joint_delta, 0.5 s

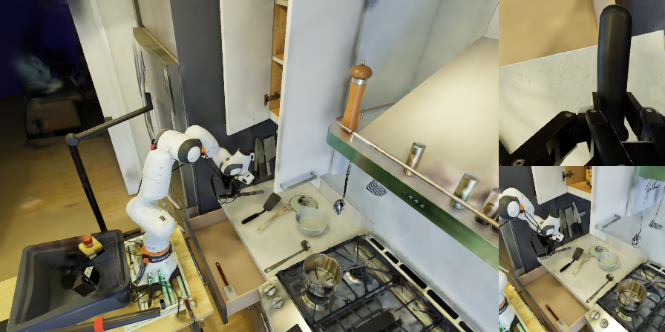R joints 25 22 -2 -121 20 138 20, 494 258 91, -16 17 -97, 23 96 13, 28. Camera -19 -980 1290, 36 72 -59, 89 -45 0

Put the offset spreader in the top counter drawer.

R487484516489523491476472
